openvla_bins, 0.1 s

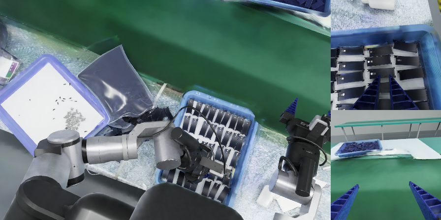R 453 -9 1050, 37 -81 45, 92 38 -8, 103. L 149 205 1124, 56 42 71, -41 89 -21, 19. Camera 1155, 0 -24 -97

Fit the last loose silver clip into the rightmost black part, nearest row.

128 128 128 128 128 128 255 128 128 128 128 128 128 49
